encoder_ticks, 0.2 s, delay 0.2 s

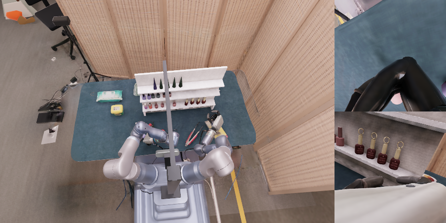R joints 33 -116 9 -57 -28 102 30, 442 -328 109, 89 45 -2, 44 -86 26, 22, tips -11 94 114, -30 116 140, -36 77 107, -45 70 82, -59 66 70. L joints -95 -119 -35 -71 -61 105 24, 278 93 20, 18 -35 -92, 37 89 -27, 13, tips -1 93 109, 17 111 142, 21 79 91, 37 76 80, 50 77 62. Camera -143 14 1289, 46 -1 -89, -4 -100 0
2425,727,2148,1397,1731,3207,2384,22,-11,94,114,-30,116,140,-36,77,107,-45,70,82,-59,66,70,967,689,1647,1244,1359,3242,2321,13,-1,93,109,17,111,142,21,79,91,37,76,80,50,77,62

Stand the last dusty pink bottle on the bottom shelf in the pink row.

2425,727,2148,1397,1731,3207,2384,27,-11,94,114,-30,115,140,-36,77,107,-45,70,82,-59,66,69,832,743,1652,1231,1310,3313,2443,0,-1,93,110,17,111,142,21,79,91,37,76,80,50,77,62
